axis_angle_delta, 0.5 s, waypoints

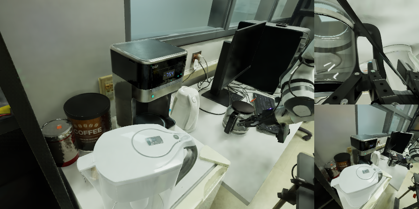R 460 -281 133, 73 -4 -68, 15 98 11, 36. Camera 433 525 660, 46 -69 -56, -81 -59 7

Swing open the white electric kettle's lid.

position: 7.0 0.5 10.4; rotation: 0.77 0.59 -0.24 17.5; gripper: 3.6
